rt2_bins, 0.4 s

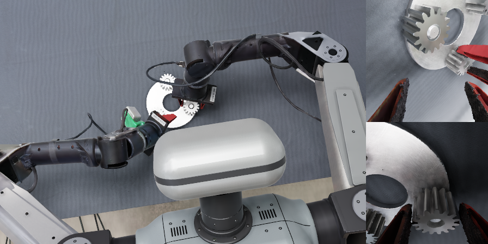R 329 -9 37, -24 9 -97, -36 -93 0, 42. L 280 60 62, 29 -54 -79, 59 -55 59, 55. Camera 78 59 1314, 16 -3 -99, -18 -98 0

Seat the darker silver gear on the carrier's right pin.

0 128 128 125 128 128 128 255 128 128 128 128 128 128 107
